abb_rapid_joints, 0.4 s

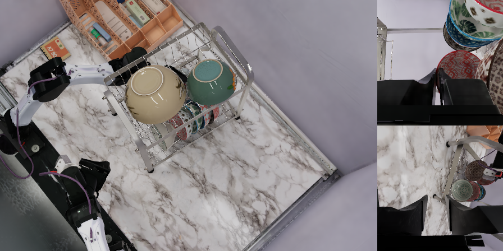R joints 73 63 48 -31 16 -45, 147 -43 171, 45 56 -70, 77 16 62, 39. L joints -19 131 89 33 48 90, 557 6 168, 37 -92 -12, -15 7 -99, 9. Camera 222 -401 1592, 16 19 -97, 75 -66 0
T_ROB_R: MoveAbsJ [73.2,62.9,48.1,-30.6,16.2,-44.8], vmax, fine, tool0;
T_ROB_R: g_MoveTo 38.8;
T_ROB_L: MoveAbsJ [-18.6,130.8,88.6,33.2,48.3,90.3], vmax, fine, tool0;
T_ROB_L: g_MoveTo 8.6;

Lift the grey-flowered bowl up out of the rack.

T_ROB_R: g_MoveTo 38.2;
T_ROB_L: MoveAbsJ [-18.5,130.3,88.7,32.1,48.7,89.7], vmax, fine, tool0;
T_ROB_L: g_MoveTo 0.0;
